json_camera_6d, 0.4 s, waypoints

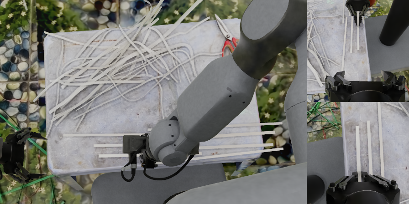R -36 153 1105, -24 23 94, -2 -97 23, 7. L -279 140 973, 47 19 86, 2 97 -23, 87. Camera 1121, 0 -23 -97
{"right": {"position": [-0.036, 0.153, 1.105], "rotation": [-0.970, -0.035, -0.242, -0.022, -0.973, 0.231], "gripper": 0.007}, "left": {"position": [-0.279, 0.140, 0.973], "rotation": [0.883, -0.126, -0.452, 0.023, 0.973, -0.228], "gripper": 0.087}}

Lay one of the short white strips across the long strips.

{"right": {"position": [-0.035, 0.152, 1.100], "rotation": [-0.969, -0.033, -0.244, -0.025, -0.973, 0.230], "gripper": 0.000}, "left": {"position": [-0.279, 0.140, 0.973], "rotation": [0.884, -0.126, -0.450, 0.023, 0.974, -0.227], "gripper": 0.088}}
